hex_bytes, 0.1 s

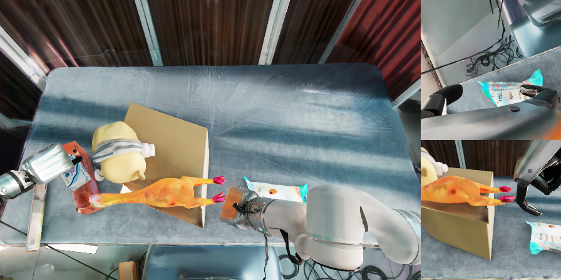R 85 610 99, 49 83 -27, -74 56 38, 73, tips 0 83 130, -8 143 145, -16 79 91, -33 80 78, -49 79 65. L -462 701 288, -27 93 26, 74 2 68, 80, tips -9 79 138, -1 144 151, 11 78 90, 26 80 78, 42 87 67. Camera 856, -2 88 47, 100 2 0

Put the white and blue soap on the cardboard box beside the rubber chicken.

8008008008008008005598008008008008008008008008008008008008008008007BB8148607FF7E17F82888008008007FD80C7FF800800800800800800800800800
